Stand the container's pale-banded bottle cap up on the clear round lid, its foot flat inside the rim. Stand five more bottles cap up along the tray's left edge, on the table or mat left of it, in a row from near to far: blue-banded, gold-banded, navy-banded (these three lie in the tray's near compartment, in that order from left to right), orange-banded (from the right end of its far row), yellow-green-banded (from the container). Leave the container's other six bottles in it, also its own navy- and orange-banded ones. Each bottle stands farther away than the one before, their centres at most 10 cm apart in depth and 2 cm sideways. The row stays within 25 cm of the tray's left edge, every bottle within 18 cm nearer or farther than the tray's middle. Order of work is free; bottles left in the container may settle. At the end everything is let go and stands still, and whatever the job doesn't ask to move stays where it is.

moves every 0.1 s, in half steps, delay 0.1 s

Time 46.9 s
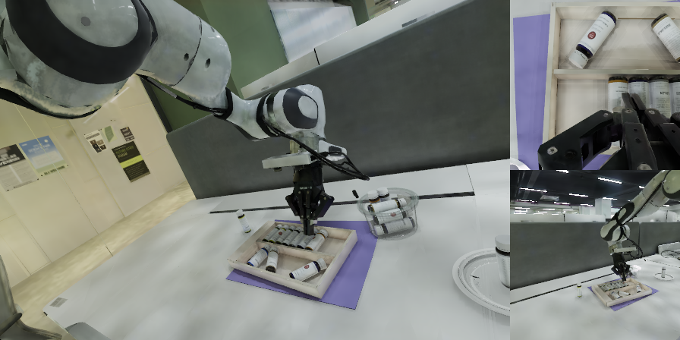C513 R502584386464586465430500571000e458470327

R501500504
R503500503
R503500503
R503500503
R503500503
R508508507
R512514511503498497500
R512526511
R509538508502496499500
R507544505
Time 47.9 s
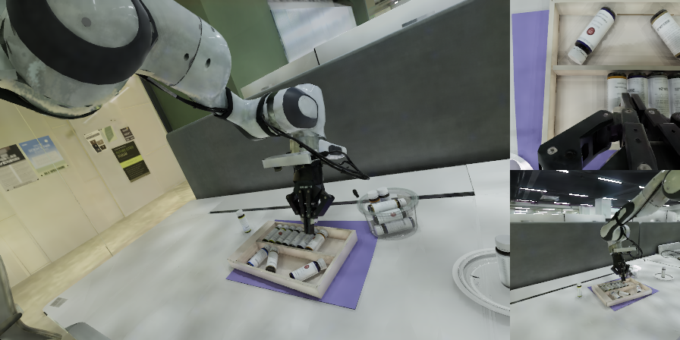C513 R503584387465587466430500571000e458471327

R507546505
R507538505
R507530505
R507528502
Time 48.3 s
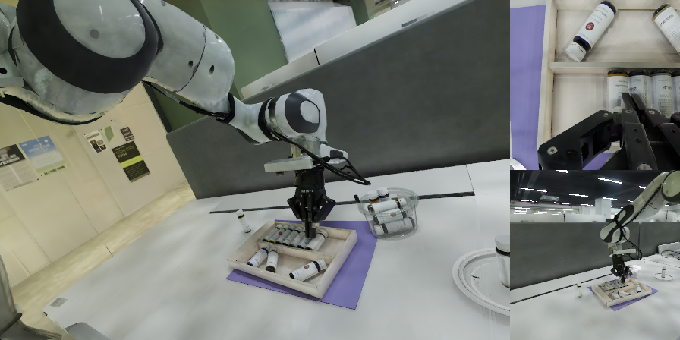C513 R502587387464587466430499571000e459473327

R506528501
R511526491497496500500
R516524485
R525524474
R535524464
R540524457
R543524452498494501500
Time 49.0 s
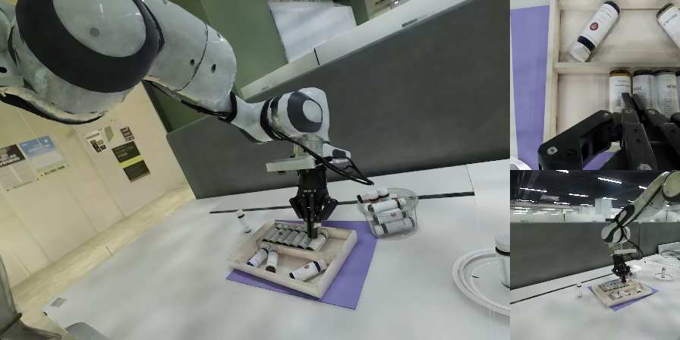C513 R505586385464587466431499572000e460473326

R537524460497492500500
R528524467497492500500
R517506476496490498500
R510488481496490498500
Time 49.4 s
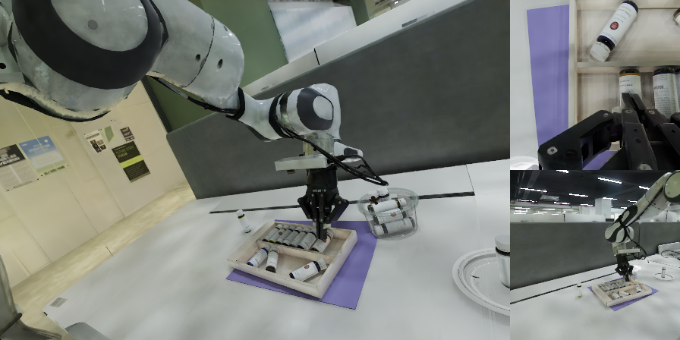C513 R508586382463587467432498573000e461473325

R507470484496490498500
R507452484496490498500
R503458485494490499535
R499470483492490499535
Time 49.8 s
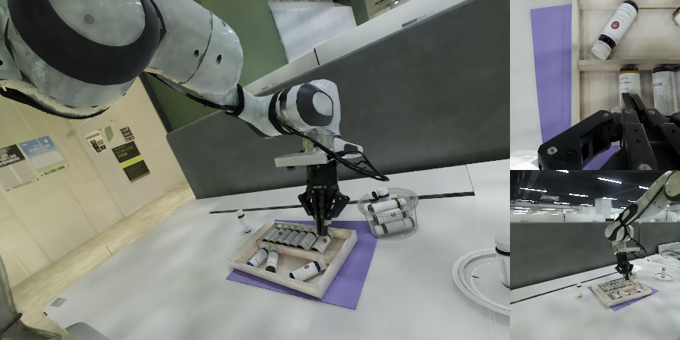C513 R509583383464587468431498573003e461471325

R489490486489490496532
R481506492487492493524
R479512494485492491515
R482512494484494490507
